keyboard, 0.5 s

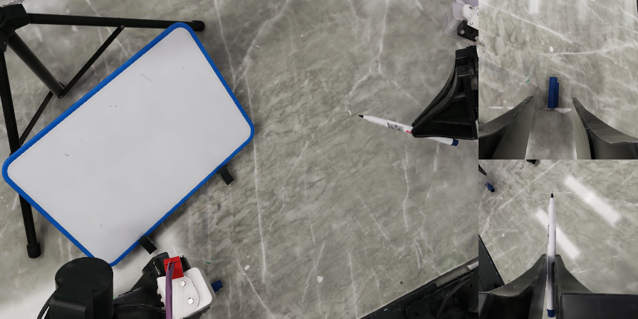R 243 636 233, -88 47 1, 26 48 84, 9. L -57 708 15, 77 52 37, 47 -7 -88, 44. Camera 755, 0 96 28, 100 0 0

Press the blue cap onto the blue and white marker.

R> x9 L> d1 f5
